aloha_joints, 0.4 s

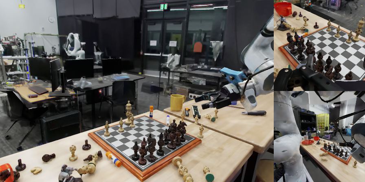R joints -30 -8 -28 -144 64 98 41, 389 -186 196, 64 69 -34, 74 -68 0, 83. Camera 58 465 412, 72 -65 -24, -67 -74 3
[-0.527, -0.133, -0.481, -2.519, 1.110, 1.712, 0.715, 0.99]

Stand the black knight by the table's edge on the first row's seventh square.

done
